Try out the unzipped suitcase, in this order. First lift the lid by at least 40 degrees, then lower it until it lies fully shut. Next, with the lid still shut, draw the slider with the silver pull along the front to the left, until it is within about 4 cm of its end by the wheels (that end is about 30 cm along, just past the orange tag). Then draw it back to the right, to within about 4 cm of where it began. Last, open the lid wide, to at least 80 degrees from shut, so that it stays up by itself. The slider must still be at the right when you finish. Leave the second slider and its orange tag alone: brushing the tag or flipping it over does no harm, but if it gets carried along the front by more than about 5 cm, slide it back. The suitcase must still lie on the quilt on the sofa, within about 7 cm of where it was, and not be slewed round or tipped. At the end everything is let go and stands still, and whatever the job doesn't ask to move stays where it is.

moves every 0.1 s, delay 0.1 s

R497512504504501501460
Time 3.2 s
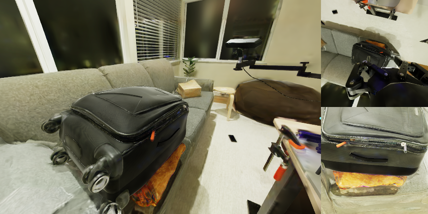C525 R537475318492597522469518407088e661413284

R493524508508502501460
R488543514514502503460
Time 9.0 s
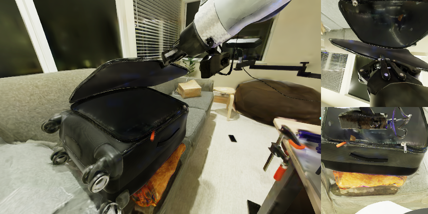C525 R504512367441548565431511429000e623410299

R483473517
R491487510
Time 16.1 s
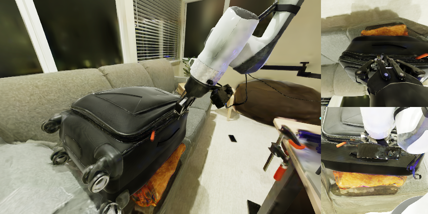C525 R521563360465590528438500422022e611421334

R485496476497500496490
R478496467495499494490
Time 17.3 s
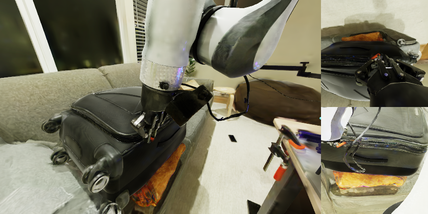C525 R495561324479596518438501421021e597427330

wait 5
R503499506
R508499511
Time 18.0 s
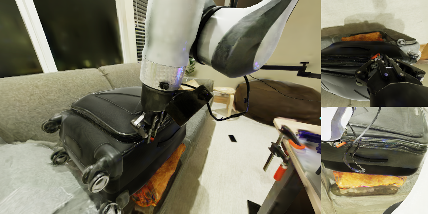C525 R495561324479596517438500421021e597426330

R518499524
R525498533
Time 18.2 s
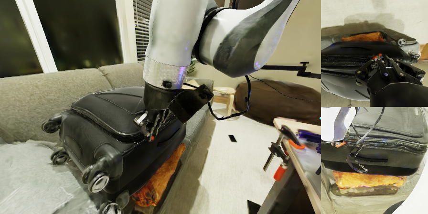C525 R497561327478596516439500421021e599426330

R531499542502501502490
R533500546504501504490
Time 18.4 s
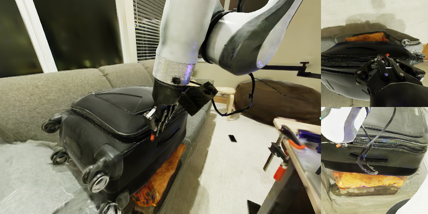C525 R503561333478596517439499421022e603424331

R534502550506501507490
R534503551507501508490
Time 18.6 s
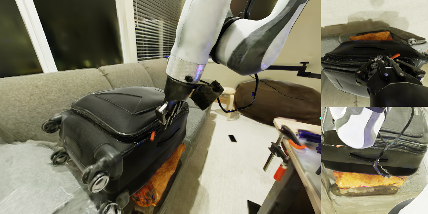C525 R510561342474595519439499421022e606422331

R530504548507501508490
R518503531505501505490
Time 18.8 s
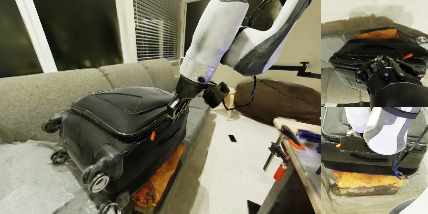C525 R515562350470593522439499421022e609421331

R514502527505500505490
R511502521504500504490
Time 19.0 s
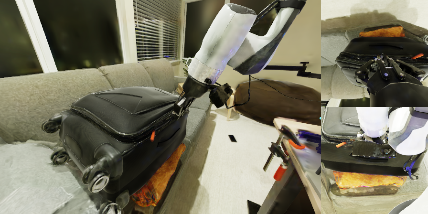C525 R520562358466591526438499421021e610421332

R518504532504500505490
R513503525503501504490
